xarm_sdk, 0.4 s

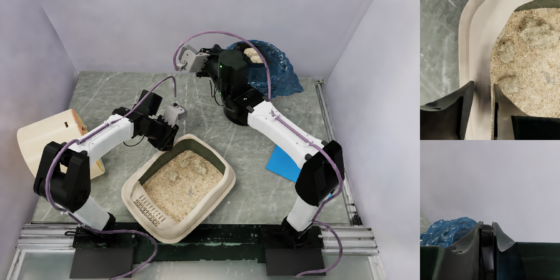R 473 -36 396, 93 37 -4, 19 -37 91, 11. L 296 114 113, 24 -50 -83, -73 -65 18, 21. Camera -182 -1 965, 51 -3 -86, -1 -100 3
right.set_servo_cartesian([472.9, -36.3, 395.9, 92.7, -24.7, 110.5])
right.set_gripper_position(110)
left.set_servo_cartesian([296.0, 114.3, 112.7, 167.5, -31.5, -41.8])
left.set_gripper_position(211)

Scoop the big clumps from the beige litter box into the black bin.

right.set_servo_cartesian([519.1, -68.9, 375.5, 95.1, -42.7, 105.3])
right.set_gripper_position(0)
left.set_servo_cartesian([293.2, 119.1, 104.9, 168.1, -30.1, -42.0])
left.set_gripper_position(118)
